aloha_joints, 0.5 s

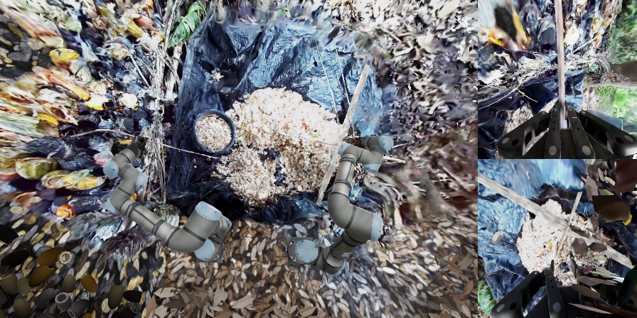R joints -113 -117 -85 -58 118 60, 635 -561 291, 32 37 -87, -92 -9 -38, 40. L joints -30 -92 -90 -72 43 -24, 565 594 539, 73 -21 -65, 64 -14 76, 12. Camera 13 5 1970, 30 5 -95, 2 -100 -5
[-0.526, -1.613, -1.567, -1.255, 0.745, -0.417, 0.13, -1.973, -2.037, -1.488, -1.011, 2.058, 1.043, 0.46]

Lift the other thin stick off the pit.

[-0.404, -1.832, -1.334, -1.026, 0.952, -0.906, 0.00, -2.013, -2.219, -1.335, -1.068, 1.845, 1.310, 0.46]
